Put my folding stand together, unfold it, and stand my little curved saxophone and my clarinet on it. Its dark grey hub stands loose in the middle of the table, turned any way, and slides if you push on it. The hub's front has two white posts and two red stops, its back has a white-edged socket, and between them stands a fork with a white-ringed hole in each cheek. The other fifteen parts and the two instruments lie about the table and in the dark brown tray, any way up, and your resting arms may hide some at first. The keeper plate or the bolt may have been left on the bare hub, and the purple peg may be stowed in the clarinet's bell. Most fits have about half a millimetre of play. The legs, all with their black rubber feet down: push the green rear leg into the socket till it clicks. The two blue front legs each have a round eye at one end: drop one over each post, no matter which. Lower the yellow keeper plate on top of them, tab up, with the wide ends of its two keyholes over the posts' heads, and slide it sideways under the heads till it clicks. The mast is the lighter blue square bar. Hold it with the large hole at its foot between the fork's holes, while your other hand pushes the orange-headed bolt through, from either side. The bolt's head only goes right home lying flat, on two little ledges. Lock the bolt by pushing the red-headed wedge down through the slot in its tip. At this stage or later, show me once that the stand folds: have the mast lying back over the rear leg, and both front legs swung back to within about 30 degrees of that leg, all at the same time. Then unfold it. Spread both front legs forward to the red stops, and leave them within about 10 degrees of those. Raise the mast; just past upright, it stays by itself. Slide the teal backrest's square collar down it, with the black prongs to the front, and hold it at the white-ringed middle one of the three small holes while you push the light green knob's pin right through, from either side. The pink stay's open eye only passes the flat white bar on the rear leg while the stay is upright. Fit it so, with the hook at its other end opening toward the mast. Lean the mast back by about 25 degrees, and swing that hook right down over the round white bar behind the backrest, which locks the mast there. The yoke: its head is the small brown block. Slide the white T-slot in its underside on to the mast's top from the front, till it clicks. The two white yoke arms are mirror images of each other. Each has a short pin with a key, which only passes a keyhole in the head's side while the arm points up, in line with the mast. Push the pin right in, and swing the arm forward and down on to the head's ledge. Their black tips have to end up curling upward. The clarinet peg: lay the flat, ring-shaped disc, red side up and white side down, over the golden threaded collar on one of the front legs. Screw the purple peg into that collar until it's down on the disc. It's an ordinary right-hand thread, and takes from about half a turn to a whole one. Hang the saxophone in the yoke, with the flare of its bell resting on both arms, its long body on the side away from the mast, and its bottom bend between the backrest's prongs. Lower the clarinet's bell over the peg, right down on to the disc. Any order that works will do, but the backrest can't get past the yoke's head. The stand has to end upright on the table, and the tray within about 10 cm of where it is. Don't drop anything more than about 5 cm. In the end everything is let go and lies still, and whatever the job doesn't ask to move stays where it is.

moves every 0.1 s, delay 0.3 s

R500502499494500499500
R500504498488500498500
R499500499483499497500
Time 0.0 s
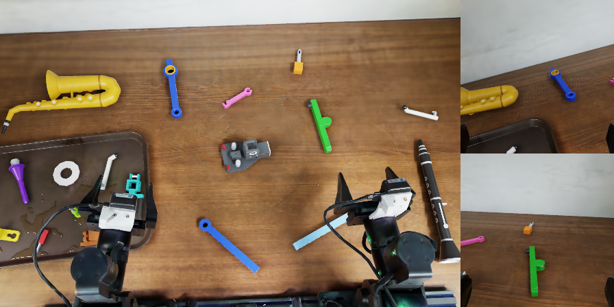C569 R566680308490509599600500510093 L450679303506509599597521493093

R498488502485499496500
R498488507485498495460
R498492511484498495460
R498495515483499494465
R497495519483499494483
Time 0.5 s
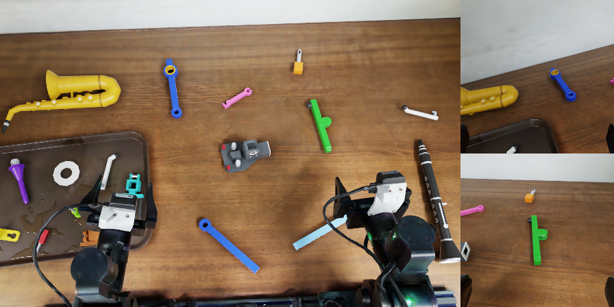C569 R565686307490534594599501511082 L450679303506509599597521493093

R498496523484499494492
R499497526484500494500
R498498528484499494500
R498498530484499494500
R498499531485499495500
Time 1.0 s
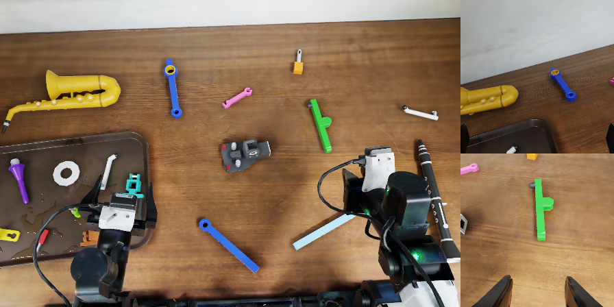C569 R564690313490562577599500513037 L450679303506509599597521493093

R497499533485499495500
R496501534485498495500
R496503535484498495500
R496504534484498495500
R496505534485498495500
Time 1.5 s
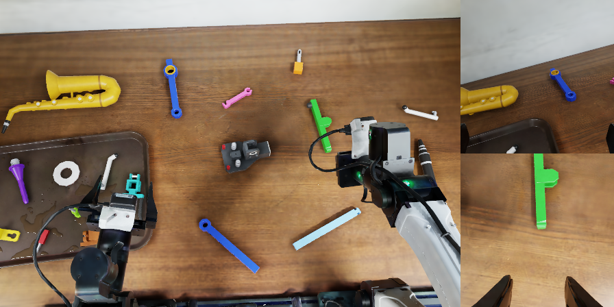C569 R562696322493585553599500514037 L450679303506509599597521493093

R496507533485497495500
R496508530485497495500
R497504524491497496500
R498504521493497497500
R498504517493497497500
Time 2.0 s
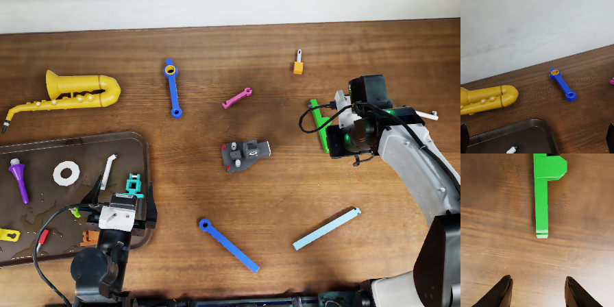C569 R561702332497597524599499515037 L450679303506509599597521493093

R498506518492498497500
R498505515494498497500
R498503514495497497500
R499502512496497497500
R499504512495498498500
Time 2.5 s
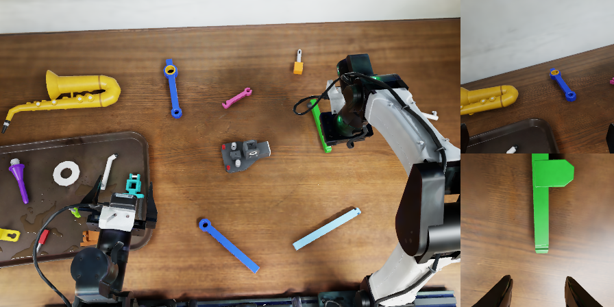C569 R560707337499600508599499516037 L450679303506509599597521493093

R499505511495498498500
R499505510496497498500
R499502509498497498500
R499499508500497498500
R499498508501498498500
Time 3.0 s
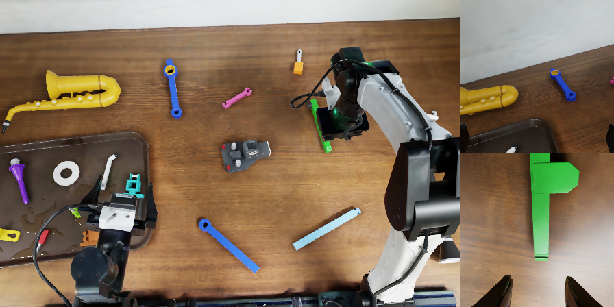C569 R560709338501600497599499517037 L450679303506509599597521493093

R499498507502498499500
R499498507
R499499506
R499499506
R499499504
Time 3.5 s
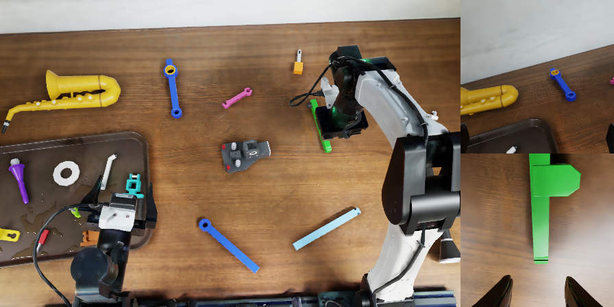C569 R560710339502600495599499517037 L450679303506509599597521493093

R500500503
hold
hold
hold
R501510501
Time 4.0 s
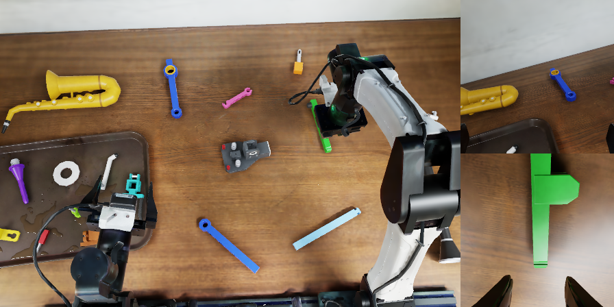C569 R560709340502600497598498519037 L450679303506509599597521493093

R502518502501499500500
R503518500
R504521493497499500500
R504522491497499500500
R504523491497500500500
R504517490496500499500
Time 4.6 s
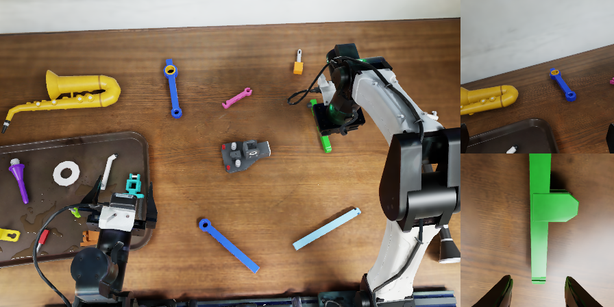C569 R559712343502600500598498520037 L450679303506509599597521493093

R503515490496500500500
R503515491
R503515491
R503516490497501500500
R503517490497501500500
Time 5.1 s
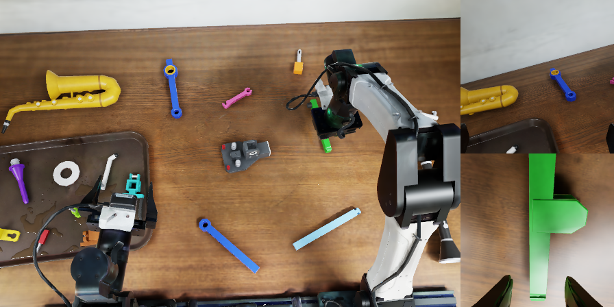C569 R560717343502600500598498521037 L450679303506509599597521493093

R503516490497501500500
R503513489496501500500
R503510489497501500500
R503509490497501500500
R503508490497501500500
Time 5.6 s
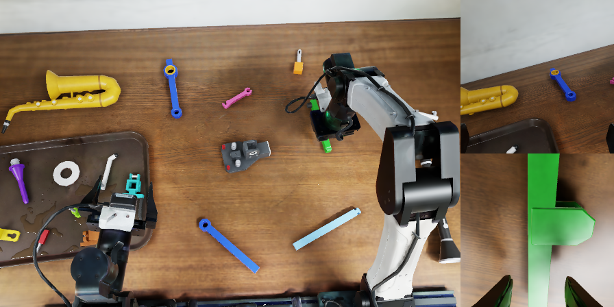C569 R560720343502600500598498522037 L450679303506509599597521493093

R503507491
R502505493
R502503496
R502501498
hold
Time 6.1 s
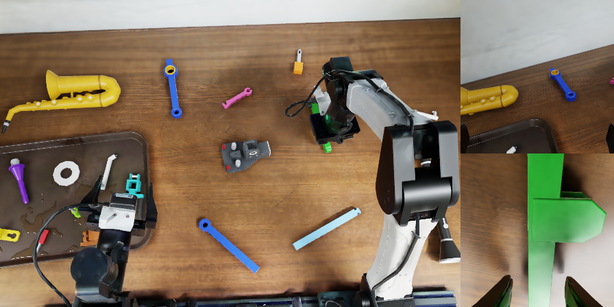C569 R560722341502600498598498522037 L450679303506509599597521493093

hold
hold
R501500501500501500464
R500500501500500500463
R500500500500500500486
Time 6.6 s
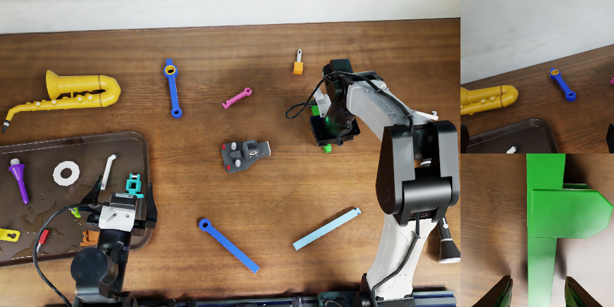C569 R560722341503600497598498521037 L450679303506509599597521493093

R500500501500500500487
R500500501500500500487
R500500501
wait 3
R500488500
R500477500
R497473501504494500490
R493471506510488500490
R490469506514482501490
R489469502515478500490
